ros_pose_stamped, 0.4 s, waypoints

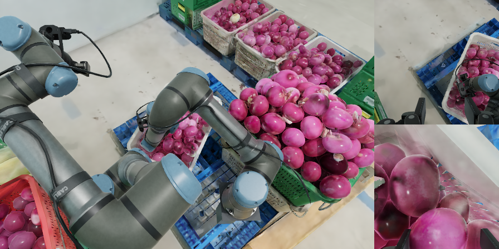R 485 176 256, 9 19 -98, 94 32 14, 79. L 376 338 910, 46 -1 -89, 0 -100 1, 50. Camera -184 -49 1496, 50 0 -87, -1 -100 -1
right_pose: {position: {x: 0.4853, y: 0.1759, z: 0.2563}, orientation: {x: -0.575, y: -0.812, z: -0.102, w: 0.019}}
right_gripper: {position: 0.0794}
left_pose: {position: {x: 0.3759, y: 0.3376, z: 0.9104}, orientation: {x: 0.971, y: 0.003, z: 0.239, w: 0.006}}
left_gripper: {position: 0.0502}

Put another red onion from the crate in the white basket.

right_pose: {position: {x: 0.4849, y: 0.1746, z: 0.2731}, orientation: {x: -0.575, y: -0.812, z: -0.102, w: 0.019}}
right_gripper: {position: 0.0789}
left_pose: {position: {x: 0.3760, y: 0.3375, z: 0.9105}, orientation: {x: 0.971, y: 0.003, z: 0.239, w: 0.006}}
left_gripper: {position: 0.0499}
